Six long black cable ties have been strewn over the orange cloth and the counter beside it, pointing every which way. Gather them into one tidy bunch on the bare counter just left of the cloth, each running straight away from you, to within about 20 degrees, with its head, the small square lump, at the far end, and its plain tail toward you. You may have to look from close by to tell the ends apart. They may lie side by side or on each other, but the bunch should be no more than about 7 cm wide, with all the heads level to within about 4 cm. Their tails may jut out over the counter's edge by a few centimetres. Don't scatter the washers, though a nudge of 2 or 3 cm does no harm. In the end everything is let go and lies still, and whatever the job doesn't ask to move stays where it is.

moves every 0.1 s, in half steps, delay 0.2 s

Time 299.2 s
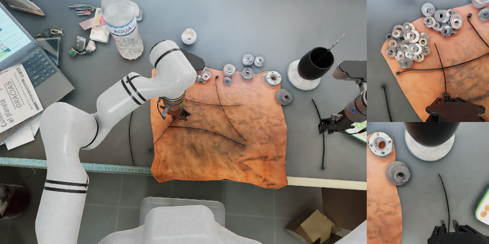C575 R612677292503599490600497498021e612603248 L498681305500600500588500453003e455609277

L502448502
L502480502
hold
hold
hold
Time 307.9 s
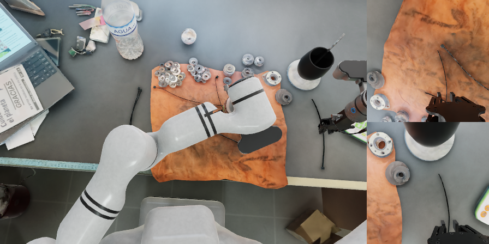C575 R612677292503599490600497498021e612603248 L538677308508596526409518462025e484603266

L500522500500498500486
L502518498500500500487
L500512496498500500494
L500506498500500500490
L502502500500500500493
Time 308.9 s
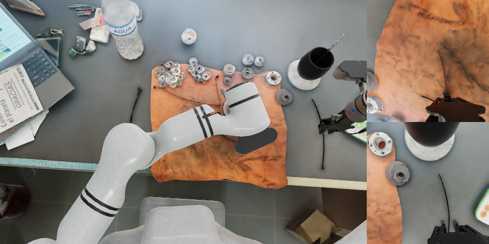C575 R612677292503599490600497498021e612603248 L537682308507596526410517461003e483605267

L500442500
L500428502
L500450502
L500480502
hold
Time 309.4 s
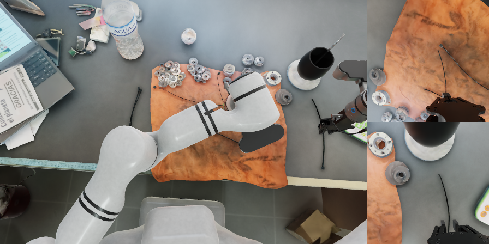C575 R612677292503599490600497498021e612603248 L537672308507596526409517461003e484600266

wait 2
L476498496500504500498
L453498491500506500498
L429500493500508500498
L423500494500510500498
L423500494500510500498
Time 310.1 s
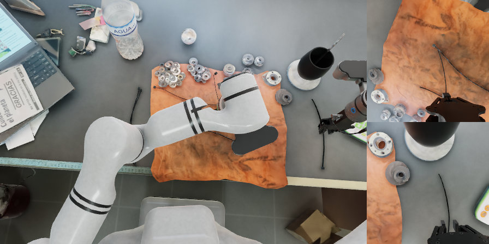C575 R612677292503599490600497498021e612603248 L532671306508596525408517464003e476600270

L425500492500508500498
L425500490500508500498
L423500490500508500498
L447500494
L445500494500506500498
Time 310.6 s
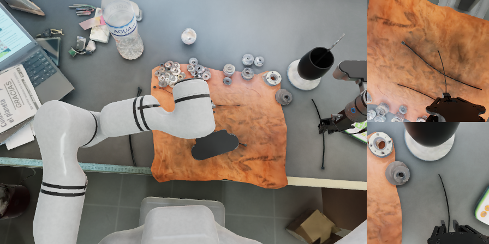C575 R612677292503599490600497498021e612603248 L514671303510596525405517473003e455602276

L437498491500510500498
L421500490500508500498
L445500494e450516496
L445500494500504500498e449518494
L437502491500510500498
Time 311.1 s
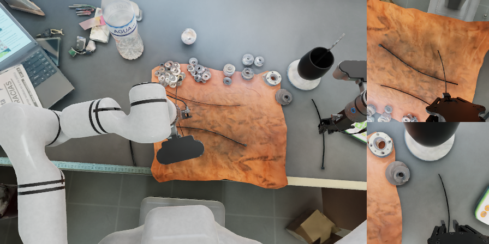C575 R612677292503599490600497498021e612603248 L499671301512596524404517479003e439604276

L421504488498508502498
L443502492
L445500492500504500498
L437500489502510500498
L421502490500508500498
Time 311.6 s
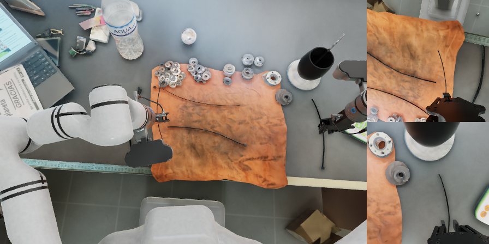C575 R612677292503599490600497498021e612603248 L485671298514597522403517486003e425607273

L449502494
L451508494500502500498
L449512490502508500498
L441516490
L459522493500502500498
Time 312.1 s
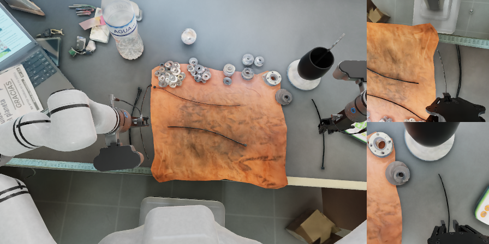C575 R612677292503599490600497498021e612603248 L472671296516596522402517493003e412608266

L473526494
L482526495
L486520497500502500498
L492512499
L496510500
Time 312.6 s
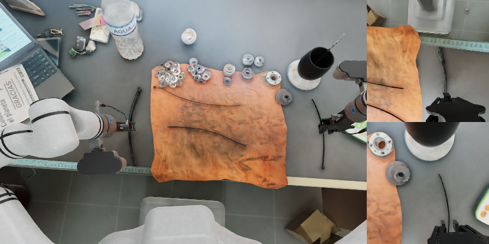C575 R612677292503599490600497498021e612603248 L464677294516596522402517496003e404612260

L498514500
L500516500
L500516498
L502512500
L500504498500500500514e502512502
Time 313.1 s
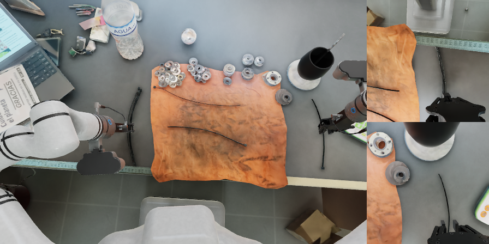C575 R612677292503599490600497498021e612603248 L462680294516596522402517496003e403614259

L502496500500500500509
L500498498500500500506
hold
hold
hold
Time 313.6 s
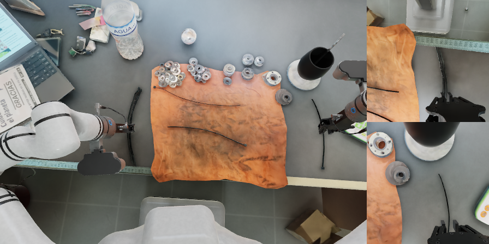C575 R612677292503599490600497498021e612603248 L463680294516596522402517496011e403616259

hold
hold
hold
L508482503498494498500
L517462509496490498500
L536462519496478496500
